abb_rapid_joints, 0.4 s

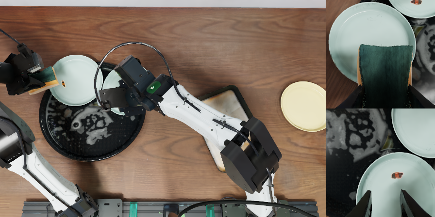R joints 48 118 94 -34 -15 -54, 319 161 128, 16 55 -82, 94 18 30, 28. L joints 34 127 115 -87 35 104, 380 406 150, 23 -53 -82, -91 -41 1, 39. Camera 31 39 906, 32 -1 -95, 0 -100 1
T_ROB_R: MoveAbsJ [47.9,117.9,93.7,-33.6,-14.7,-54.0], vmax, fine, tool0;
T_ROB_R: g_MoveTo 27.8;
T_ROB_L: MoveAbsJ [34.2,126.9,115.0,-86.7,34.6,104.0], vmax, fine, tool0;
T_ROB_L: g_MoveTo 39.3;

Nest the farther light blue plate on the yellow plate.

T_ROB_R: MoveAbsJ [54.5,138.5,118.9,-29.9,-12.4,-59.3], vmax, fine, tool0;
T_ROB_R: g_MoveTo 28.6;
T_ROB_L: g_MoveTo 0.0;
